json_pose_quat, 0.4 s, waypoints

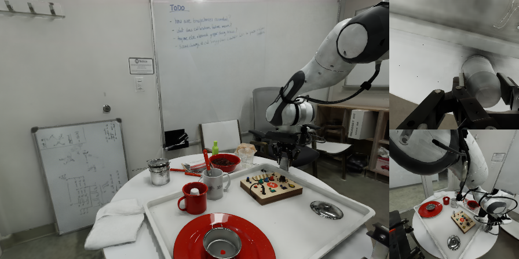R 666 -300 42, -1 0 -100, 98 22 -1, 40. Camera 122 488 450, 85 -46 -25, -48 -88 -4
{"arm": {"position": [0.666, -0.300, 0.042], "rotation": [0.003, -0.625, -0.781, 0.000], "gripper": 0.040}}

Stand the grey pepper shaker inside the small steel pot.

{"arm": {"position": [0.665, -0.299, 0.042], "rotation": [0.004, -0.625, -0.781, 0.000], "gripper": 0.000}}
